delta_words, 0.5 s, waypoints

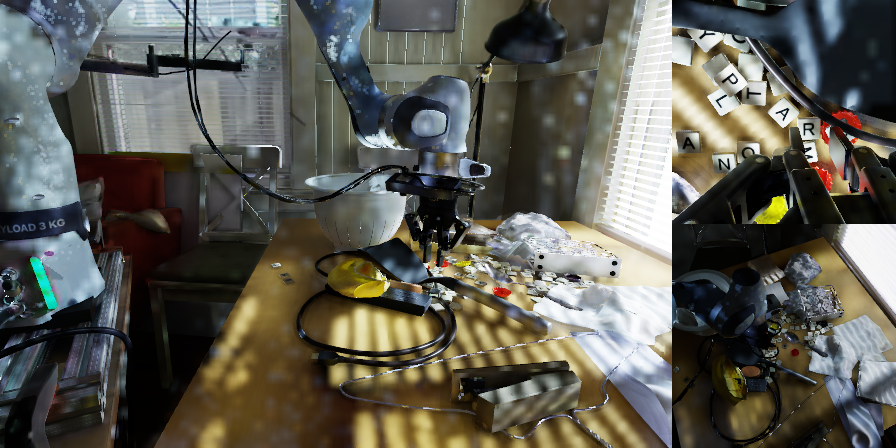R 201 285 771, 0 100 -1, -75 0 66, 26. Camera 315, 0 27 96, 100 -1 0

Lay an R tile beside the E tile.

R right 3 down 5 away 2 tipaway 1 ccw 1 open 1
